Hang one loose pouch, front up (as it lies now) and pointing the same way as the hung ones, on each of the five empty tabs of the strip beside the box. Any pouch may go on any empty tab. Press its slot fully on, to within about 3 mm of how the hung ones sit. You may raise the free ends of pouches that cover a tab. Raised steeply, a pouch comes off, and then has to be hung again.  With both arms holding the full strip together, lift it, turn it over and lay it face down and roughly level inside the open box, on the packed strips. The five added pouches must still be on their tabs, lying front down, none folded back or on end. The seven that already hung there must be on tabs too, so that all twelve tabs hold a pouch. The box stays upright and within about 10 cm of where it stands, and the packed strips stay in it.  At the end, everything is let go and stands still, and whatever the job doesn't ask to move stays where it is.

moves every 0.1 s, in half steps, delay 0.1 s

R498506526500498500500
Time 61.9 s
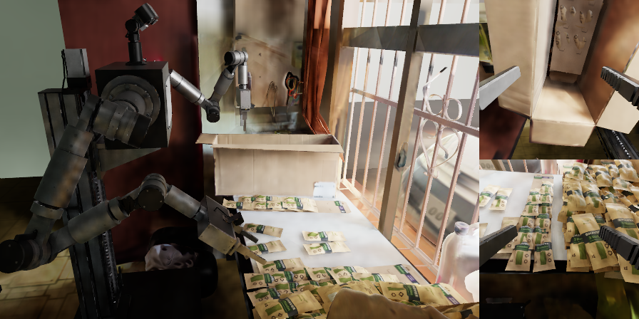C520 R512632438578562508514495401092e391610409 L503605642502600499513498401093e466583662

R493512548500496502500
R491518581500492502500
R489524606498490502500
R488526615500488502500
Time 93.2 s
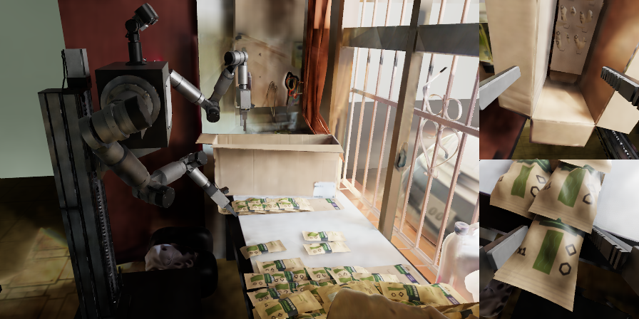C520 R491679576555579527545500411065e428611488 L503605643502600499513498401093e466583662

R500502498500500500489
R500500500500500500493
hold
hold
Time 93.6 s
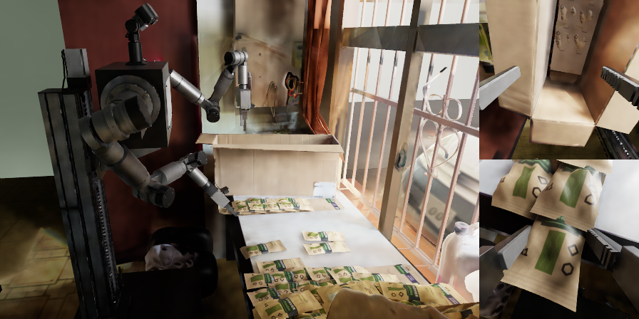C520 R491679576555579528545500411057e428612487 L503605643502600499513498401093e466583662

hold
R495500481500496500507
R487498464500494500500
R490500456500490500500
R492502454500488500500
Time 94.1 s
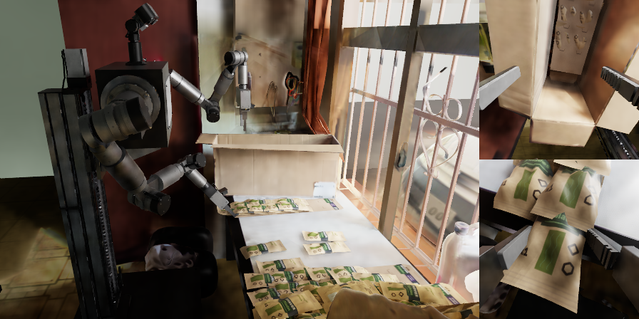C520 R490678572554579530548501412057e425615482 L503605643502600499513498401093e466583662

R496504453498488500500
R498502455500488500500
R500502474500492500521
R499504492498498500521
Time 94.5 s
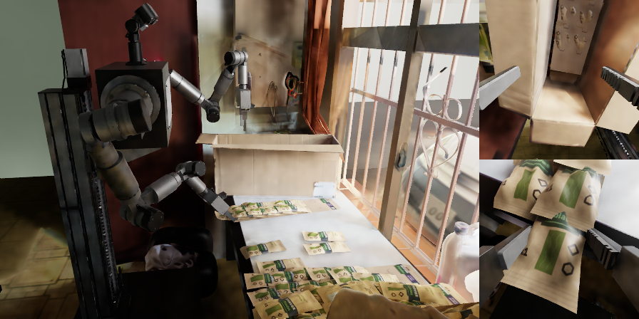C520 R489678563551579534555500417061e423621471 L503605643502600499513498401093e466583662

R500500500500500500512
hold
hold
hold
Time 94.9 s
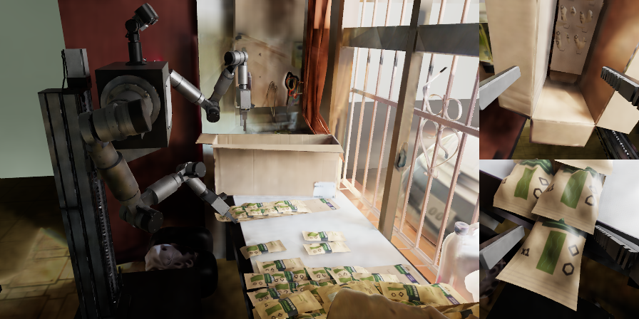C520 R489678562551579534556500417077e423621470 L503605643502600499513498401093e466583662

R500484500
R502468500
R493454495
R483444490
R489466492
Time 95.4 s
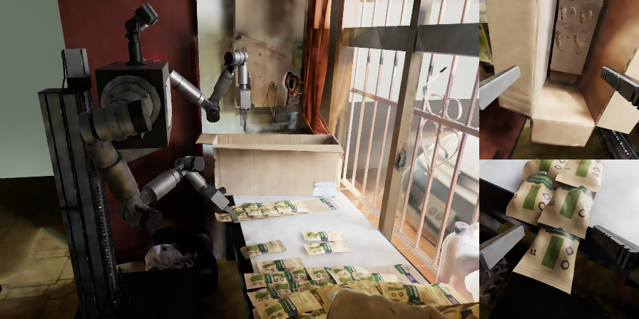C520 R488671562551579535556500417077e422621471 L503605643502600499513498401093e466583662

R496492497
hold
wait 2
R496502499503508496500
R494502499503514494500
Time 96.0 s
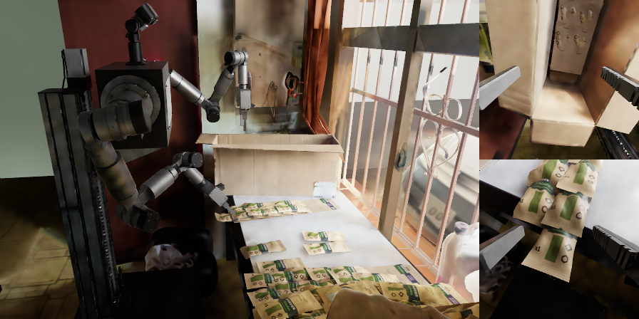C520 R487668561552578534555500416077e419620471 L503605643502600499513498401093e466583662

R488502496504522488494
R486500496508528485494
R486500496506522487494
R490500499503516490495
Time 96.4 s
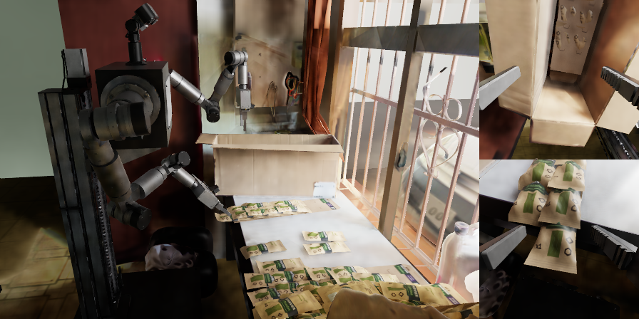C520 R485669560564572527539500408072e413619472 L503605643502600499513498401093e466583662

R496500501503508496500
hold
hold
hold
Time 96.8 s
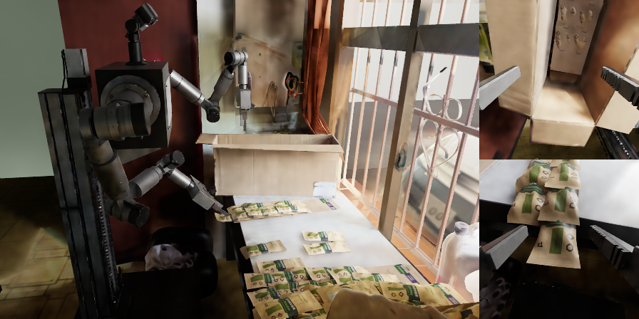C520 R484669560567570525534500406069e412618473 L503605643502600499513498401093e466583662

R506516503
R513530508
R511538506498500500495
R510540503500500500495
R508528503
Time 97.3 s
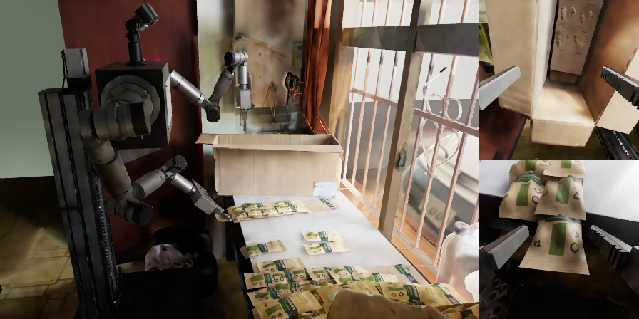C520 R485675561567570525535500406066e414618474 L503605643502600499513498401093e466583662

R502516500
R500508500500500500494
R500502500500500500494
R500500500500500500488
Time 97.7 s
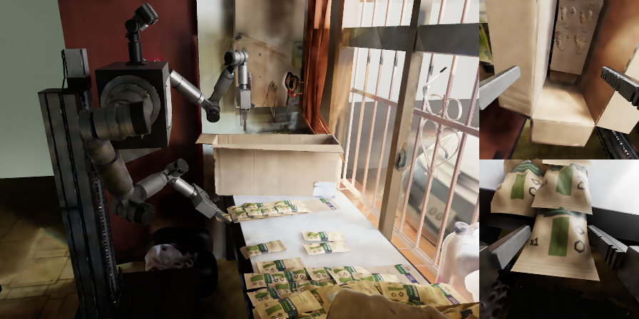C520 R486678561567570525535501406062e415618474 L503605643502600499513498401093e466583662

R500500500500500500488
R500500500500500500488
R502500500500500500488
R500498500500500500488
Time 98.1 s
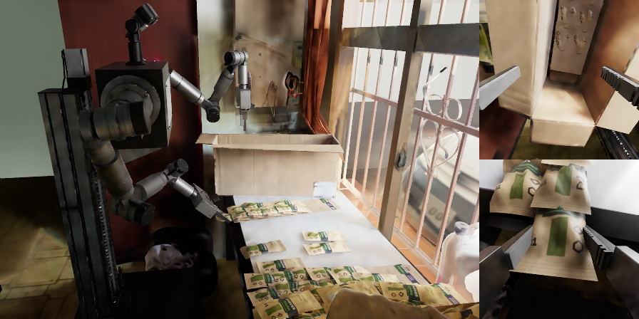C520 R486679561567570525535501406050e415618474 L503605643502600499513498401093e466583662

R500500500500500500494
R500500500500500500494
R500500500500500500494
R500500500500500500504
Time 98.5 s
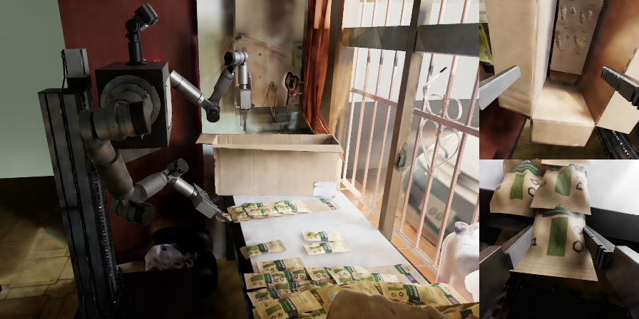C520 R486678561567570525534501406050e415618474 L503605643502600499513498401093e466583662

hold
hold
R490500486
R480498471500502500500
R468500453
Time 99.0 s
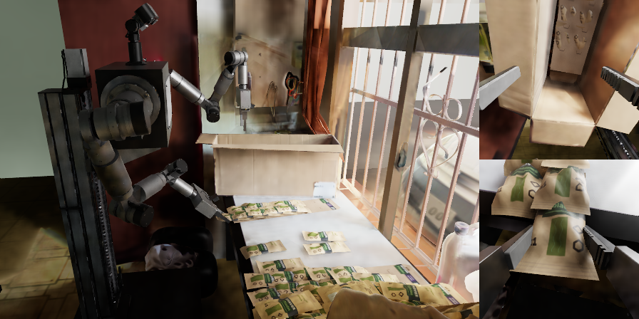C520 R485678560567570525534501406050e413619472 L503605643502600499513498401093e466583662

R460502440498504500500
R457502433e438500449
R457502431500504500500e435496444
R459504434
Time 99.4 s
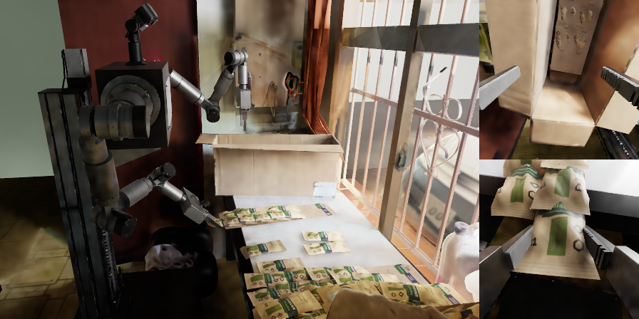C520 R477678547568570523532500405049e404620462 L503605643502600499513498401093e466583662

R461502436
R467502445
R474502454e461488462
R485502476500500500515e472488482
